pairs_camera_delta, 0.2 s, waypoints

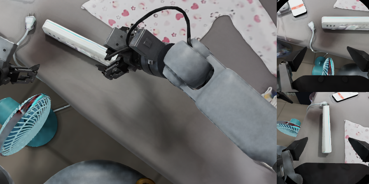R -82 -109 1076, -61 -19 77, 47 -87 16, 98. L -291 -87 1075, 23 -33 91, 90 43 -8, 98. Camera 1149, 0 -18 -98

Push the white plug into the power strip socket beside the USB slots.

R: position x=+0 y=+0 z=+0 rotation rx=+0.1 ry=+0.0 rz=-0.1 grip=-1 | L: position x=+0 y=+0 z=+0 grip=-1
